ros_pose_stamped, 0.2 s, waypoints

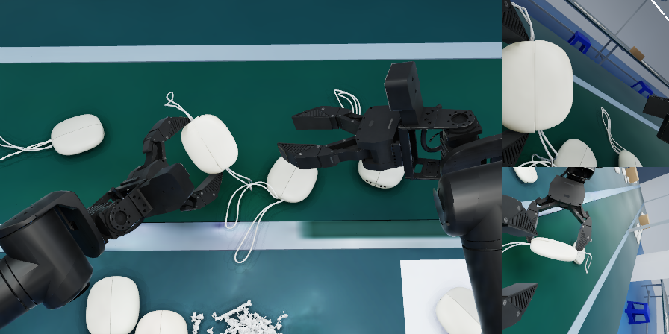R 548 -71 201, 31 85 -42, 90 -41 -16, 60. L 588 73 118, 80 -47 -36, -58 -47 -67, 101. Camera 111 -6 861, 50 0 -87, -1 -100 0
right_pose: {position: {x: 0.5480, y: -0.0712, z: 0.2007}, orientation: {x: -0.731, y: -0.421, z: -0.412, w: 0.344}}
right_gripper: {position: 0.0602}
left_pose: {position: {x: 0.5878, y: 0.0730, z: 0.1175}, orientation: {x: -0.649, y: 0.510, z: -0.559, w: 0.075}}
left_gripper: {position: 0.1013}

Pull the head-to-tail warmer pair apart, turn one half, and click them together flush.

right_pose: {position: {x: 0.5498, y: -0.0678, z: 0.1986}, orientation: {x: -0.731, y: -0.421, z: -0.413, w: 0.343}}
right_gripper: {position: 0.0597}
left_pose: {position: {x: 0.5902, y: 0.0550, z: 0.1262}, orientation: {x: -0.593, y: 0.527, z: -0.602, w: 0.089}}
left_gripper: {position: 0.0603}
